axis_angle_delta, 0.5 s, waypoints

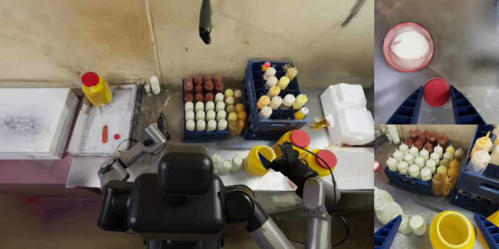R 243 -421 401, 76 29 -59, 38 -92 3, 102. L 460 132 86, 42 0 -91, 0 -100 0, 37. Camera -106 -34 1343, 46 0 -89, 0 -100 0

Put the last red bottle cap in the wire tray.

left position: -0.7 11.8 8.2; rotation: -0.03 -0.11 0.99 1.8; gripper: 0.0
